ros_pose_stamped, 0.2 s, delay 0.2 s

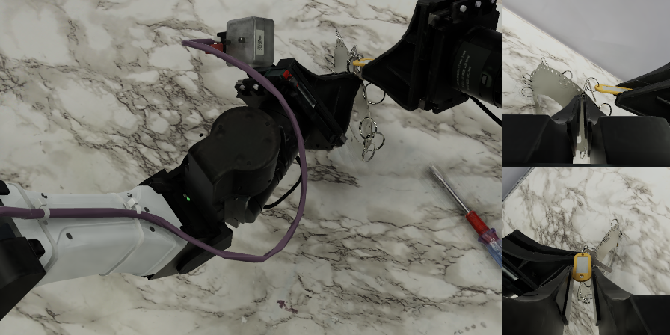R 509 1 184, 37 81 -45, 75 -55 -36, 20. L 503 35 140, 99 -15 -4, -8 -72 69, 2. Camera 134 -4 755, 36 14 -92, 37 -93 0
right_pose: {position: {x: 0.5086, y: 0.0007, z: 0.1835}, orientation: {x: -0.798, y: -0.301, z: -0.371, w: 0.368}}
right_gripper: {position: 0.0203}
left_pose: {position: {x: 0.5026, y: 0.0348, z: 0.1402}, orientation: {x: 0.688, y: 0.217, z: 0.620, w: 0.307}}
left_gripper: {position: 0.0021}

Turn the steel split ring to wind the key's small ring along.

right_pose: {position: {x: 0.5018, y: 0.0016, z: 0.1830}, orientation: {x: -0.768, y: -0.365, z: -0.396, w: 0.347}}
right_gripper: {position: 0.0000}
left_pose: {position: {x: 0.5041, y: 0.0389, z: 0.1353}, orientation: {x: 0.694, y: 0.219, z: 0.618, w: 0.296}}
left_gripper: {position: 0.0000}
